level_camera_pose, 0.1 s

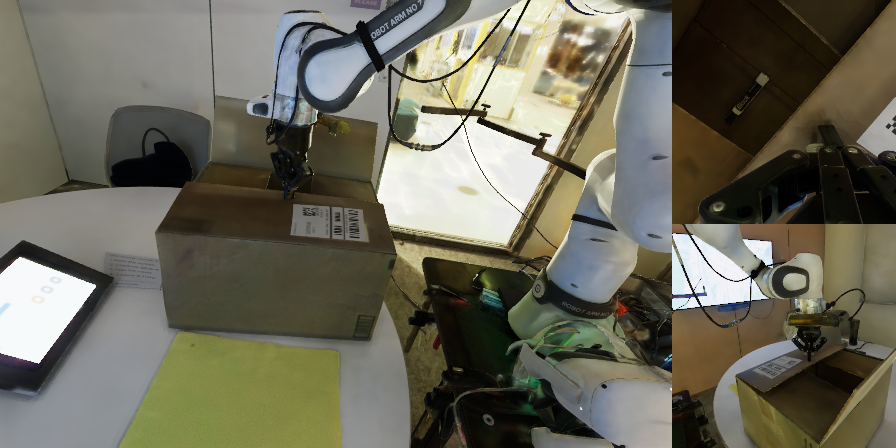R -55 334 653, 1 100 1, 65 0 -76, 0. Camera 628, 8 52 85, 99 -15 0
R486584413501600501565500424000

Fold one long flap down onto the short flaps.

R486585417499600500568501426000
